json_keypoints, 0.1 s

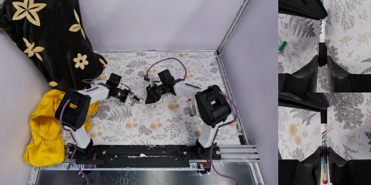R 288 -21 77, 2 78 -63, 76 -42 -49, 9. L 308 52 73, -4 -83 -56, -79 37 -49, 13. Camera -170 11 972, 50 2 -87, 0 -100 -2
{"right": {"points": [285.1, -114.1, 151.9, 276.5, -14.5, 84.0, 298.9, -26.7, 69.5]}, "left": {"points": [313.0, 151.5, 139.8, 294.8, 58.3, 64.6, 321.0, 45.9, 81.0]}}

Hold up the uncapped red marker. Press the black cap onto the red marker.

{"right": {"points": [296.4, -101.2, 165.5, 295.8, 1.1, 102.0, 312.2, -6.2, 93.1]}, "left": {"points": [301.1, 132.9, 142.9, 278.3, 34.2, 77.8, 293.6, 26.1, 87.8]}}
